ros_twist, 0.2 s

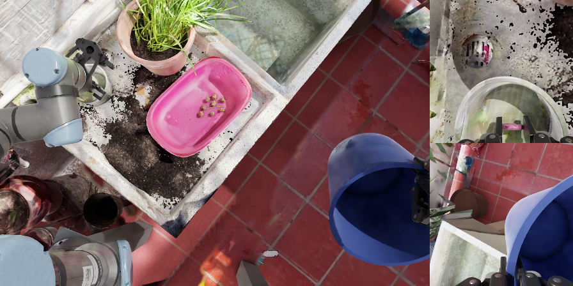R 482 -294 433, 46 0 -89, -89 -1 -46, 12. L 488 446 65, 18 15 -97, -26 -95 -20, 26. Camera 319 1 960, 15 6 -99, 36 -93 0

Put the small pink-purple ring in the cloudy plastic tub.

right_twist: {linear: {x: 0.000, y: 0.000, z: 0.000}, angular: {x: 0.00, y: 0.00, z: 0.00}}
right_gripper: {position: 0.000}
left_twist: {linear: {x: -0.005, y: -0.003, z: 0.029}, angular: {x: 0.00, y: 0.00, z: 0.00}}
left_gripper: {position: 0.037}
